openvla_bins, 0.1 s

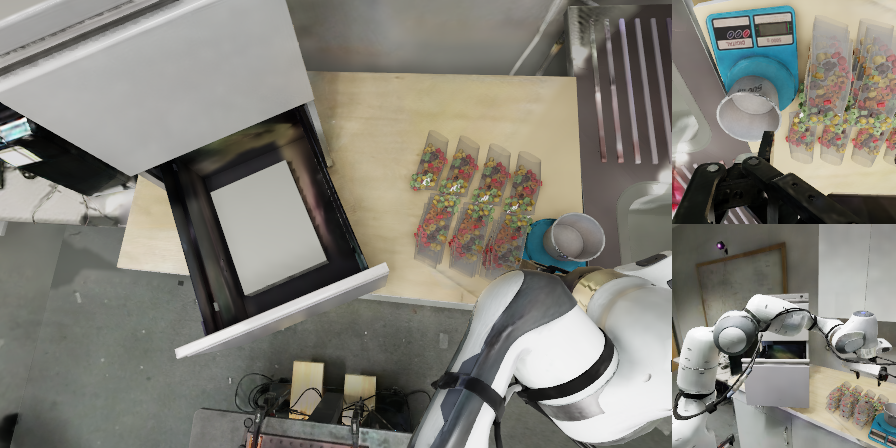R 375 84 623, 22 -9 97, -94 -27 19, 88. Camera 952, -11 -24 -96

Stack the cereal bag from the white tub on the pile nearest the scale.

128 128 128 128 128 128 255
